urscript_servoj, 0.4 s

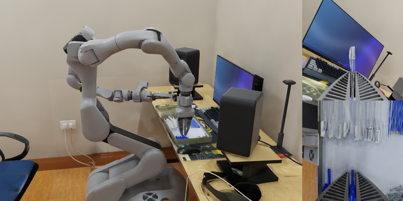R joints 31 -23 -148 -93 62 -26 38, 512 -164 22, 0 4 -100, 100 8 0, 13. L joints 121 31 19 -124 -47 -18 4, 480 100 157, 95 -31 4, -28 -77 57, 7. Camera 108 -1759 819, 13 93 -34, 99 -13 0
servoj([0.5441, -0.3982, -2.5778, -1.6168, 1.0838, -0.4580, 0.6578]) # right
rq_move(228) # right
servoj([2.1039, 0.5402, 0.3252, -2.1716, -0.8199, -0.3144, 0.0629]) # left
rq_move(240) # left

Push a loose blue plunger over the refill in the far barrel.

servoj([0.5347, -0.3946, -2.5772, -1.6087, 1.0848, -0.4574, 0.6544]) # right
rq_move(225) # right
rq_move(253) # left
